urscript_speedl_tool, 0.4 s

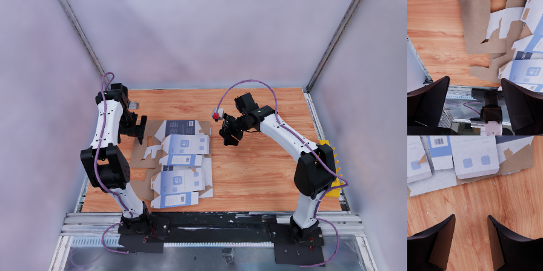R 83 811 498, -64 76 14, 23 1 97, 52. L -326 784 473, -7 99 10, 100 7 -2, 87. Camera 953, -2 85 53, 100 2 0

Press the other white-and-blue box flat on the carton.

speedl(in_tool([0.000, 0.000, 0.000, 0.00, 0.00, 0.00]), a=5) # right
rq_move(102) # right
speedl(in_tool([-0.001, 0.002, -0.003, -0.01, 0.01, 0.01]), a=5) # left
rq_move(0) # left
